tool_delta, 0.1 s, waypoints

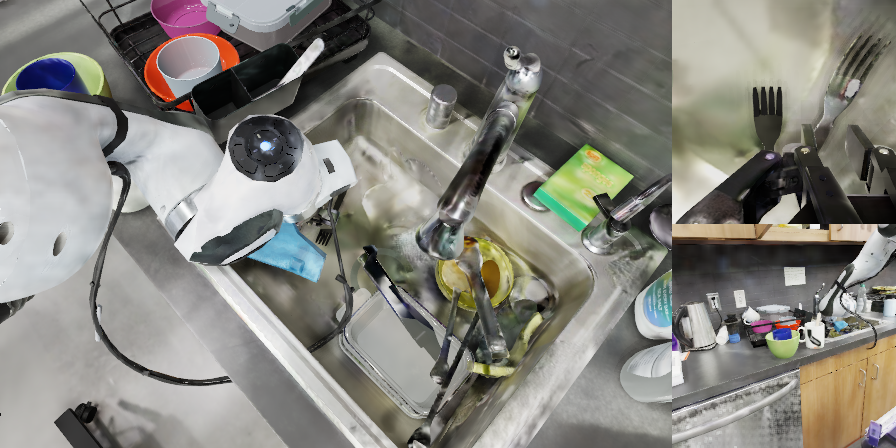R -60 652 346, 2 96 28, -94 -8 34, 29. Camera 560, 0 89 45, 100 0 0

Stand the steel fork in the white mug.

R499500503499498502501
